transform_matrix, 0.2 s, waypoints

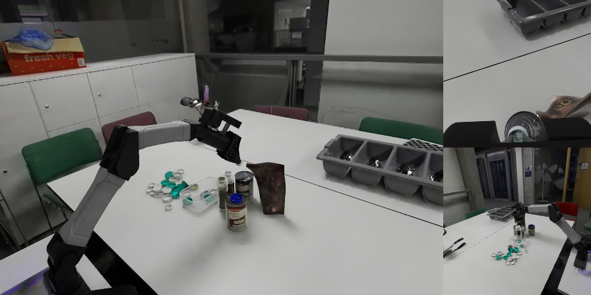R 629 -65 170, 76 -30 -57, -35 -93 1, 13. Camera -49 -652 640, 65 64 -41, 68 -73 -6
matrix: 0.540 -0.355 0.763 0.629 -0.196 -0.935 -0.296 -0.065 0.819 0.010 -0.574 0.170; gripper: 0.013

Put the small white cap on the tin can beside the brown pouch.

matrix: 0.562 -0.378 0.736 0.632 -0.208 -0.925 -0.317 -0.071 0.801 0.025 -0.599 0.141; gripper: 0.022
